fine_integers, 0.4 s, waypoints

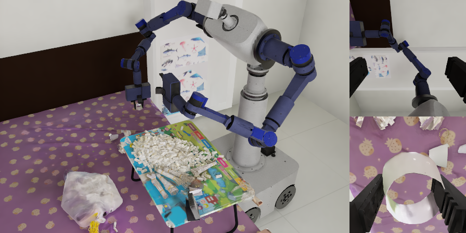R 372 -431 201, 1 0 -100, 97 -26 1, 39. L 496 44 630, -18 -98 0, -1 0 100, 65. Camera 1279 1296 1452, -46 -68 -56, -83 56 0
37207,-43130,20065,24877,19035,105,3883,49633,4355,63022,15691,-1479,-1365,6532

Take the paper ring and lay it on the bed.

38247,-43918,6955,25107,18971,292,0,49489,4162,62715,15702,-1469,-1411,6606
